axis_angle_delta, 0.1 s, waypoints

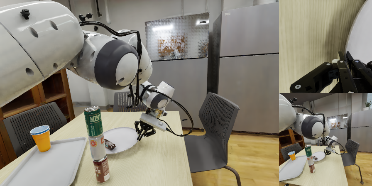R 693 -77 43, -7 50 -87, -17 85 50, 7. Camera -16 -327 485, 93 30 -24, 28 -96 -8

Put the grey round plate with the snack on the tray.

position: -0.9 0.3 2.5; rotation: 0.53 0.84 -0.13 2.2; gripper: 0.0
